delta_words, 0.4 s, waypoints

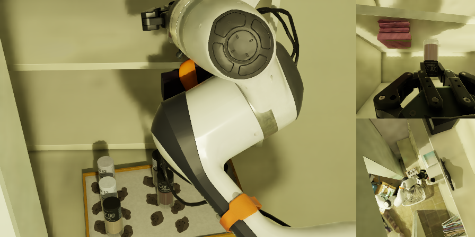R -6 429 798, -20 36 91, -98 -2 -21, 26. Camera 1504, -1 63 77, 100 1 0

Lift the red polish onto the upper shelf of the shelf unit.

R left 1 down 12 away 7 tipnear 1 ccw 1 tipright 1 close 26
